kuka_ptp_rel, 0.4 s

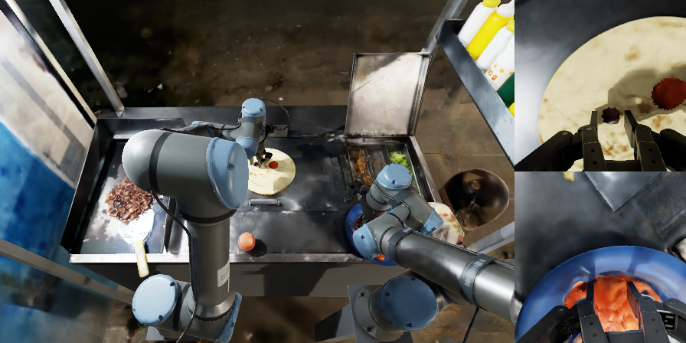R joints -62 -74 -153 -43 90 -27, 285 -307 250, 0 0 -100, 81 -58 0, 39. L joints -101 -116 -106 -48 90 13, 545 74 246, 0 0 -100, -40 -91 0, 32. Camera -114 38 1181, 55 3 -83, 2 -100 -2

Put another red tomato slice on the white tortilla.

R: PTP_REL {A1 0.00, A2 0.80, A3 0.31, A4 -1.15, A5 0.00, A6 0.17}
R: GRIP(38.5)
L: PTP_REL {A1 -0.01, A2 0.60, A3 0.30, A4 -0.95, A5 0.00, A6 -0.01}
L: GRIP(31.5)
